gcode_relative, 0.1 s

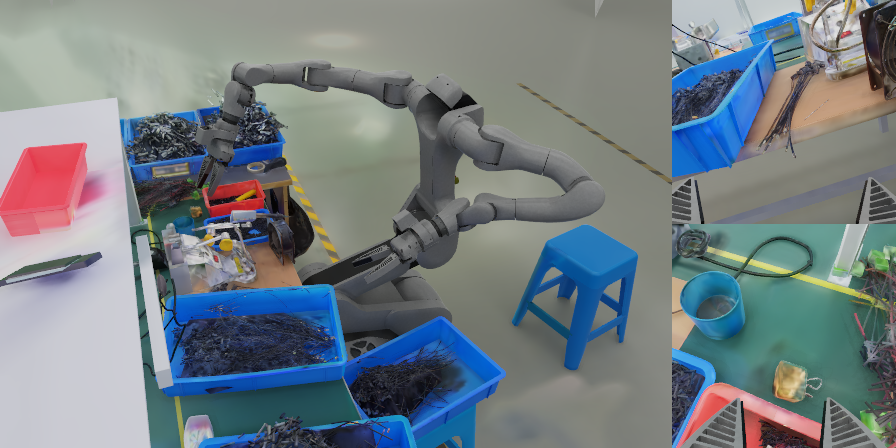R 712 -271 91, 46 16 -87, 34 -94 0, 59. L 364 267 46, 93 2 -37, -10 -95 -31, 119. Camera 888 1480 1112, -28 -77 -56, -94 34 0

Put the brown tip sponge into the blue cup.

T1 G91 G1 X0.3 Y0.6 Z-1.4 A0.1 B0.1 C0.0 S59.5
T2 G91 G1 X0.0 Y0.0 Z0.0 A0.0 B0.0 C0.0 S118.5
